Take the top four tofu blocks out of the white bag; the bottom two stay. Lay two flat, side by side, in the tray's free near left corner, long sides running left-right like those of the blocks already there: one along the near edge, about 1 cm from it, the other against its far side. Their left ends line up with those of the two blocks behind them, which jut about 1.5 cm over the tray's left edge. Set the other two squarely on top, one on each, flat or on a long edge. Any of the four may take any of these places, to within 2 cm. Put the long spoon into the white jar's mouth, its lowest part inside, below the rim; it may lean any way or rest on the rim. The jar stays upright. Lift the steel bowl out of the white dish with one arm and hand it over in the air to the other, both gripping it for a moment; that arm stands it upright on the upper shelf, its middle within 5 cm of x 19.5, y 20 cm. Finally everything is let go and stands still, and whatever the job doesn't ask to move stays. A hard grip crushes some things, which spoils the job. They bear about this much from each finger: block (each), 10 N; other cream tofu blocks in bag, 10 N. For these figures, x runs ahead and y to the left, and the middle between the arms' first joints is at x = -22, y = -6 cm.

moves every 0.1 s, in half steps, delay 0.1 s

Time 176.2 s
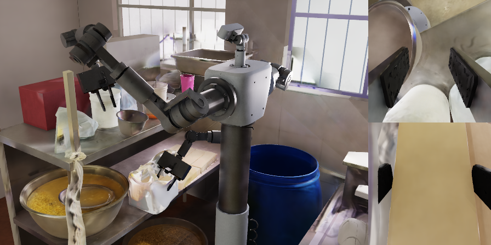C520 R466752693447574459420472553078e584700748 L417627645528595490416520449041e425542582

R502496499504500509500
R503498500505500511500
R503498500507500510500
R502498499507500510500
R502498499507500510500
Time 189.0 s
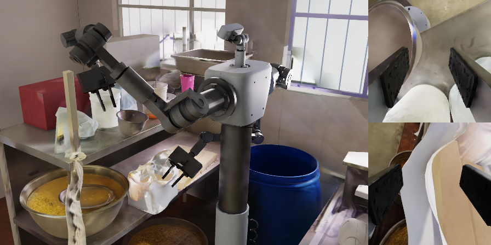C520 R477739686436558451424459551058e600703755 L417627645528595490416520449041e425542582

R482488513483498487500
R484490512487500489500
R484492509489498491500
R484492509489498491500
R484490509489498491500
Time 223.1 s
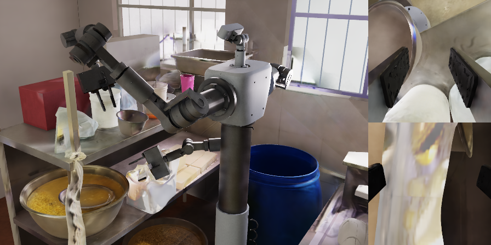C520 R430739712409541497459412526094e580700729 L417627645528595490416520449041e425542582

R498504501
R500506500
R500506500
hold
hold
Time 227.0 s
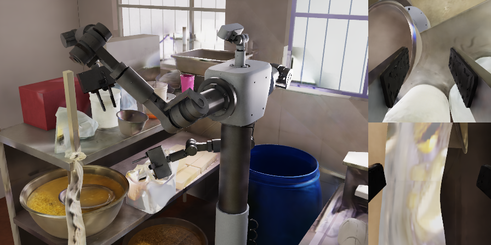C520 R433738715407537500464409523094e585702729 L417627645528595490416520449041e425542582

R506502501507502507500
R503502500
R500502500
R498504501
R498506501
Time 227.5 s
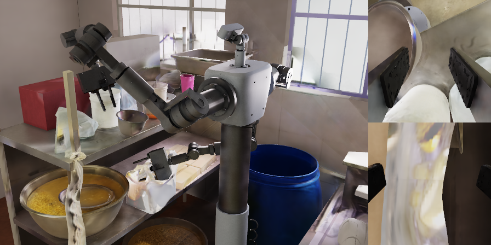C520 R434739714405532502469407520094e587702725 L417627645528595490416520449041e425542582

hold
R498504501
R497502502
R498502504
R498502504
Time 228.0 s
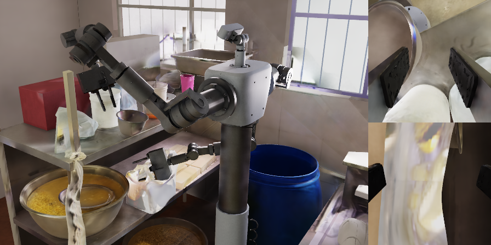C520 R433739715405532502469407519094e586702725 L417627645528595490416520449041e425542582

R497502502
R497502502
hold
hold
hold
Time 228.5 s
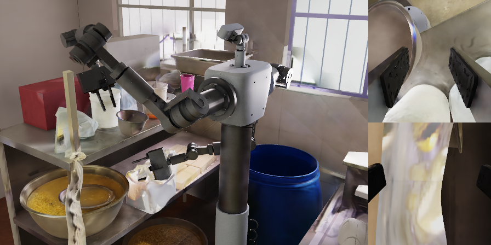C520 R432739715405532502469407520094e585702726 L417627645528595490416520449041e425542582

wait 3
R498500501
R497500502500498503500
R497500502
R495500504
hold
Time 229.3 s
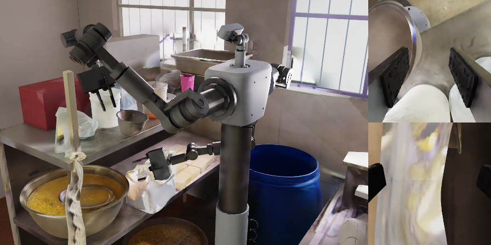C520 R432738715405531501470407520094e585702727 L417627645528595490416520449041e425542582

hold
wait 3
R503504498
R506506495502502499500
R500506500495502489500
R494504505487498482500
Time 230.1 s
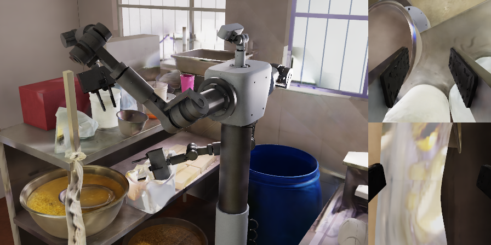C520 R432739715405532502469407520094e584702727 L417627645528595490416520449041e425542582

R494504505489498485500
R495504506491498487500
R495504504489498485500
R495504504489498485500
R495504504491498487500
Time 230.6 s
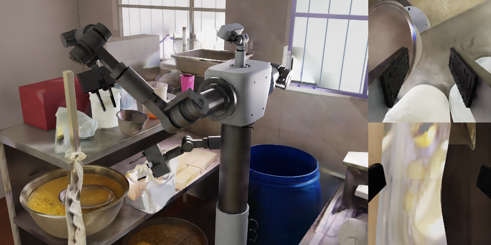C520 R430740717411546496455416531094e578700736 L417627645528595490416520449041e425542582

R495504504492498489500
R497504502493498490500
R496504505494498492500
R496504505494498492500
R497502502494500492500
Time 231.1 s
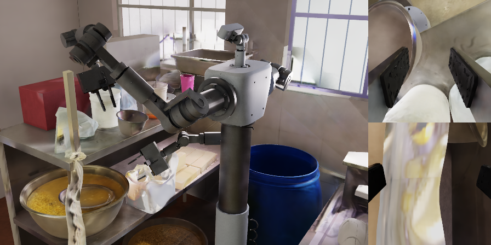C520 R429740717416553491447423535094e574697741 L417627645528595490416520449041e425542582

R497502502494500492500
R498502501496498495500e486490525
R498502501496498495500e486490525
R498504504494498492500
R497504502494498492500
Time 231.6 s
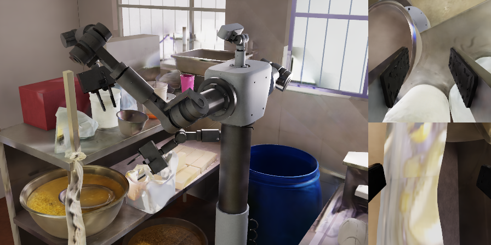C520 R428741718419558487442428539094e570695746 L417627645528595490416520449041e425542582

R497504502495500494500
R498504504494500492500
R497504502494498492500
R498502501496498495500
hold
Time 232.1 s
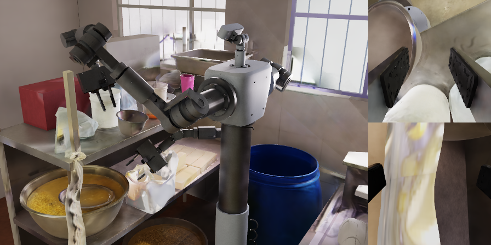C520 R428742718424562483437435543094e566692748 L417627645528595490416520449041e425542582

hold
hold
hold
R517490493500504500460
R533478488497508500460
R533482488496508501460
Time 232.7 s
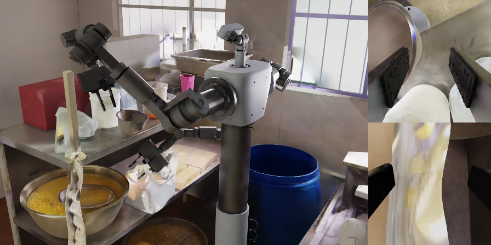C520 R431740717424563484438436544059e569694747 L417627645528595490416520449041e425542582

R527490493497508502460
R525492494496508501473
R525490494496508501490
R525490494496510501500
R525492494496508501500
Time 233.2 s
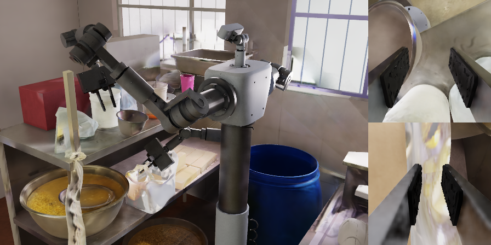C520 R438738716422562488442436551019e576698742 L417627645528595490416520449041e425542582

R516494495
R516496498497508502500
R519494499494512502500
R519496496496510501500e521508482
R518496497496510501500e519506486
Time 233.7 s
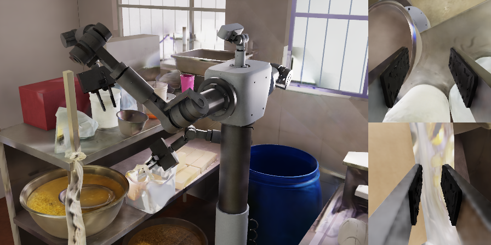C520 R443736715421561492447438558018e583701736 L417627645528595490416520449041e425542582

R516494498496508501500
R515496497496508501500
R512496499497506502500
R510496497498504501500
R509496499497506500500
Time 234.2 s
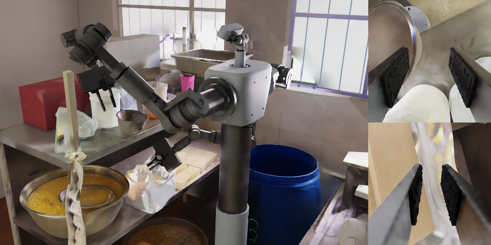C520 R447735714420560495451439563018e587703732 L417627645528595490416520449041e425542582

R509498499496506501500
R509498499497504502500
R509496499498504501500
R507496500498504501500
R506498498498504501500e505502504
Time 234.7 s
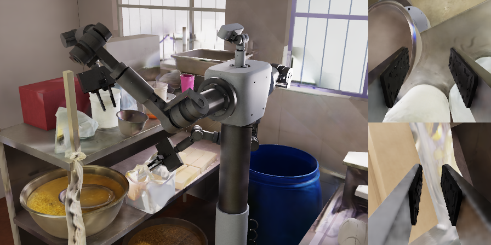C520 R450735714419559498455440566018e591704728 L417627645528595490416520449041e425542582

R506498498e503500508
R504498499498502501500
R503498500
R503496500498504501500
R504498499
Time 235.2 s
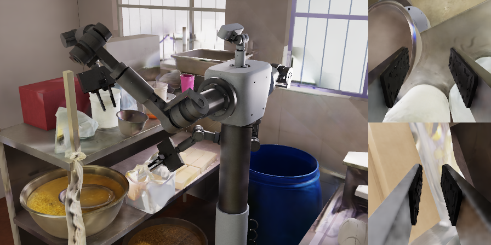C520 R451734714419558499457441568018e592704728 L417627645528595490416520449041e425542582

R504498499e501500504
R504498499497502500500e500500507
R504498499
R502498499500504500500
R502498499
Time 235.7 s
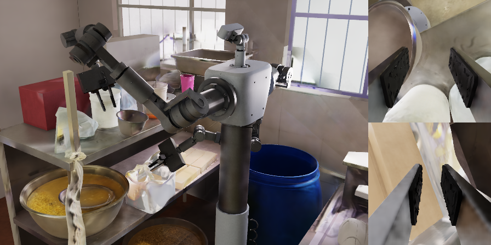C520 R453734714419558500459442570018e593704727 L417627645528595490416520449041e425542582

R503496498e504502505
R504498499498502501500e504502509
R503498500
hold
hold
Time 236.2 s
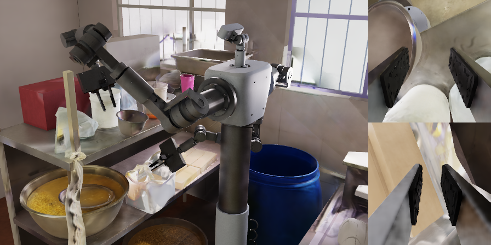C520 R454734714419558501460442571018e594704727 L417627645528595490416520449041e425542582

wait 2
R502500499497502500500e500500497
R504504499496504498500e500500497
R507508500495508496500e500500497
R511512502492514496500e500500497
R515514504492516496500e502500496
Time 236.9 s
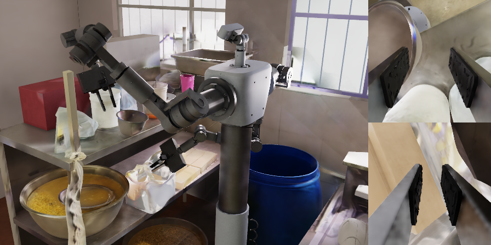C520 R455735714420560504463446575018e594704726 L417627645528595490416520449041e425542582

R517514507491520494500e501500494
R519514509489524495500e500500493
R520512510489526495500e503500493
R522510514488528497500e503500493
R525506517487530499500e504500495
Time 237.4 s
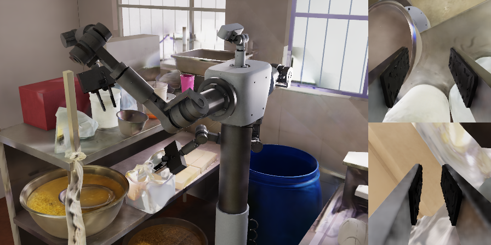C520 R460739717424564515479455587018e594704725 L417627645528595490416520449041e425542582

R524504520488532501500e504500495
R522498521489534505500e503500493
R522494524490534507500e503500493
R522492524490532507500e501500492
R521486522490532510500e500500493
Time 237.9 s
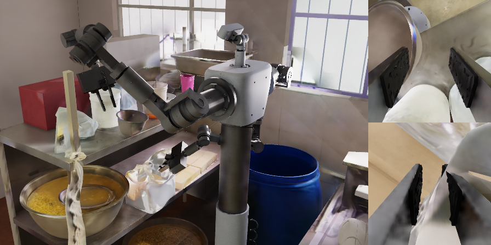C520 R466738723429563531510465593018e595704724 L417627645528595490416520449041e425542582

R518486521491530511500e501500494
R516484518493526510500e501500494
R515486517494522509500e501500494
R511488515494518509500e502500496
R510490510496512508500e502500499
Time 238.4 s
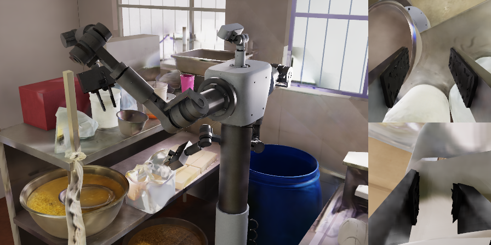C520 R470734728432559543536475590018e595704722 L417627645528595490416520449041e425542582

R506494505498506504500e500500500
Re498500497
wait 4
R497500500
R497502500
R497504500
R497504500
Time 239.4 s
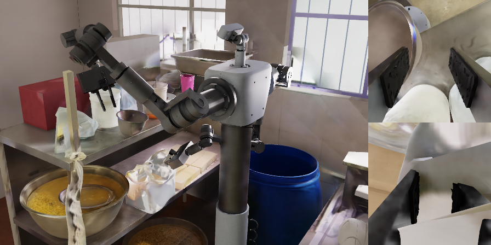C520 R471734728432558545540477589018e595704722 L417627645528595490416520449041e425542582

R497504500
R497504500e486498515
Re486498518
R496502501
R497504500499502498500
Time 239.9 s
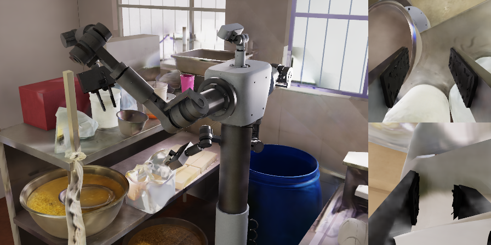C520 R471735728433558545540478589018e594704724 L417627645528595490416520449041e425542582

R497504500
R496502498
R497502500e491498514
R497504500e489498518
R497504500
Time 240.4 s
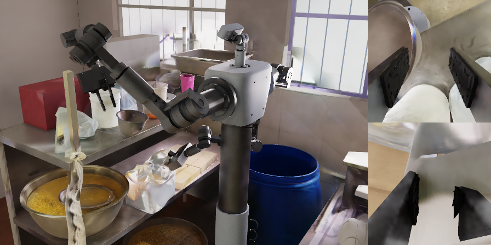C520 R470736728433559545541478589018e592703724 L417627645528595490416520449041e425542582

R497504500
R497504500
R497502500
R497502500
R497504500e489498513
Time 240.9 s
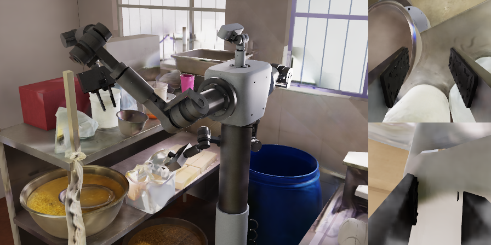C520 R470737728434559545541478589018e591703726 L417627645528595490416520449041e425542582

Re488498514
R498502501500500497500
R498504501
R497504502
R497504500
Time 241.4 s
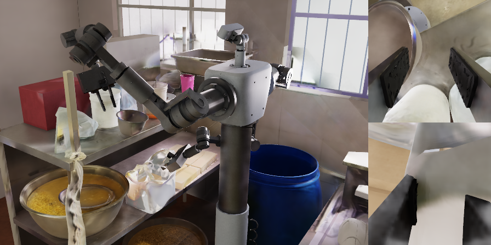C520 R469738728434560546541477588018e590703727 L417627645528595490416520449041e425542582

R498502501
R497502502e491498514
R498504501e490498517
R498504501499500498500
R497504502
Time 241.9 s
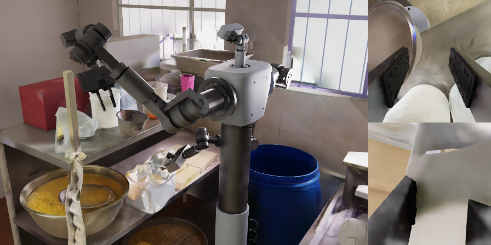C520 R468739728434560545541478589018e588703729 L417627645528595490416520449041e425542582

R497504500
R497504500
R498504501
R498504501
R497504502e491498514
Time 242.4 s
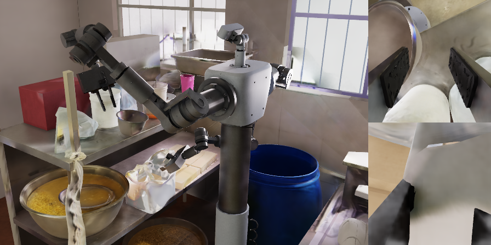C520 R468740728435561545540477589018e587702730 L417627645528595490416520449041e425542582

R497504502499500498500e489498515
hold
R498502501
R498504501
R497504500
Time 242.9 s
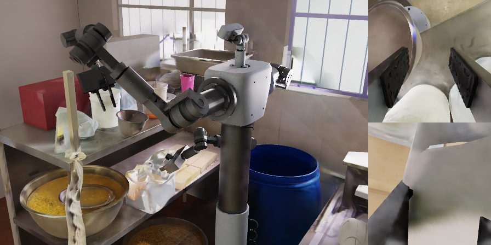C520 R467741728435561545540478589018e586702731 L417627645528595490416520449041e425542582

R498504501499500498500
hold
R498502501
R498504501e492498513
R497504502e492498516
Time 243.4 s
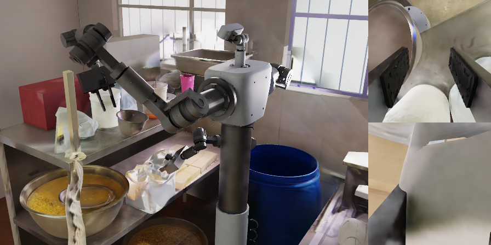C520 R467742729435562544540478589018e585702732 L417627645528595490416520449041e425542582

R498502504
R500502503499500498500
R498504504
R497504502
R498504501
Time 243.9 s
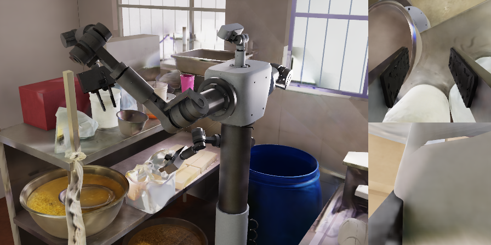C520 R466743730436563544540478589018e584701734 L417627645528595490416520449041e425542582

R500502503
R498502504499500498500
R498504504e491496511
R498502501e492496513
R498502501
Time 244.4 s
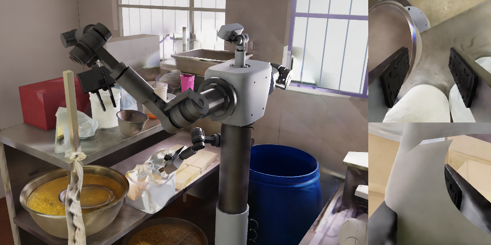C520 R466744730436563544540478589018e583701735 L417627645528595490416520449041e425542582

R498504504
R498504504499500498500
R498504501
R498502501
R500502503
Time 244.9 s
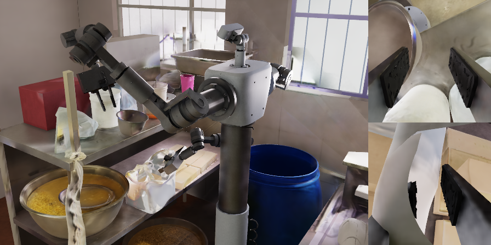C520 R465745731437564544540479589018e582701736 L417627645528595490416520449041e425542582

R498504504499500498500
R498504504
R497502502
R498502501
R500504503e492496513
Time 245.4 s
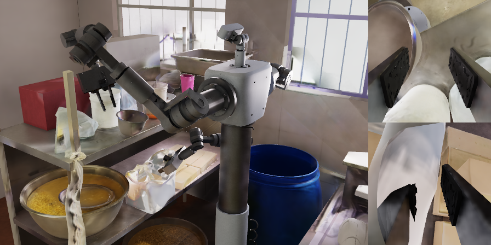C520 R465746732437565543540479589018e582700737 L417627645528595490416520449041e425542582

R498504504499500498500e491496514
R498502504
R497502502
R497504502
R498504504499500498500
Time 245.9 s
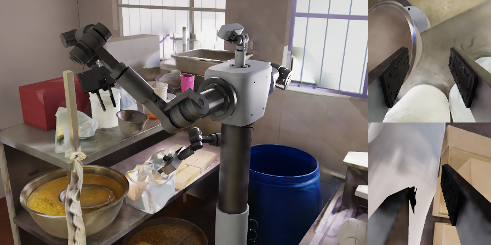C520 R464746733438565543540479589018e580700739 L417627645528595490416520449041e425542582

hold
R497502502
R497504502
R500502503
R500502503499500498500
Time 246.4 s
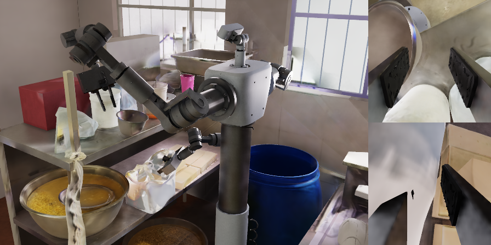C520 R464747733438566543539479590018e580700739 L417627645528595490416520449041e425542582

R500504503e491496511
R498504501
R498504501499500498500
R498504501
hold
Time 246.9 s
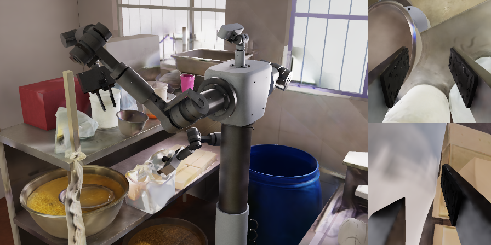C520 R464748734439567542539479590018e579699741 L417627645528595490416520449041e425542582

R498504501499500498500
R498504501
R500504500
hold
R500504500
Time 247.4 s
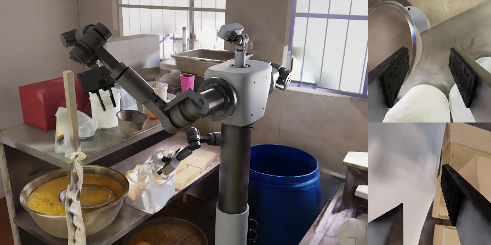C520 R463749734440568542539480590018e578699741 L417627645528595490416520449041e425542582

R500506500
R500504500
R500504500
hold
hold
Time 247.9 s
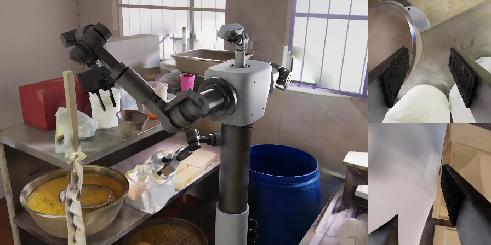C520 R463750734440568542539479590018e578699741 L417627645528595490416520449041e425542582

Re493496507
Re493496507
hold
hold
hold
R494502502500500500507
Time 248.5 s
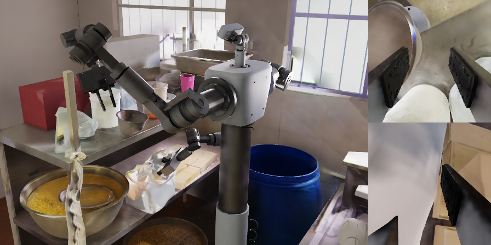C520 R463750734440568542539479590018e578699742 L417627645528595490416520449041e425542582

R489504505499500498507
R492502503
R492500503
R490502503
R493500500
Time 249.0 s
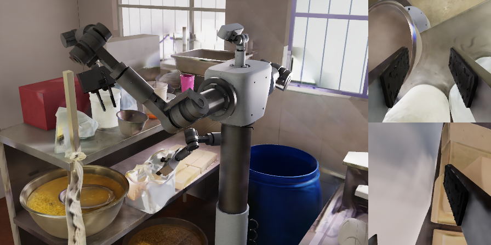C520 R462751736441569542539479590024e576698742 L417627645528595490416520449041e425542582

R499500496
R503500490
R504500492
R504500492
R503500493
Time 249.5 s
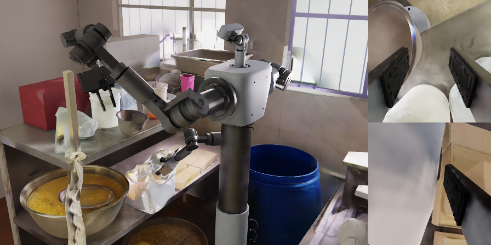C520 R461751736440568542539479590024e576698742 L417627645528595490416520449041e425542582

R503500493
R503500493
R503500493
R503500493e496498508
R503500493e494496509
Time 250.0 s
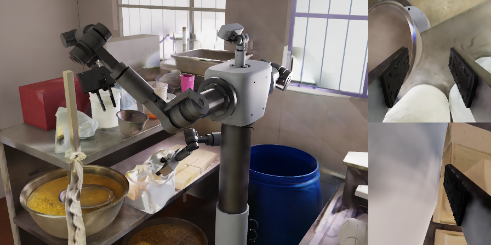C520 R462751735440568542539479589024e576698741 L417627645528595490416520449041e425542582

R499500496
R500500497
R504500495
R503500493
R503500493
R503500493
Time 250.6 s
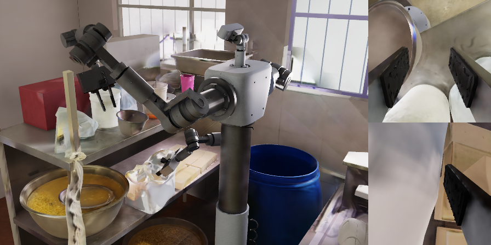C520 R462750734440568542539479589024e576698742 L417627645528595490416520449041e425542582

R503502493
R503502493
R502500496
hold
hold
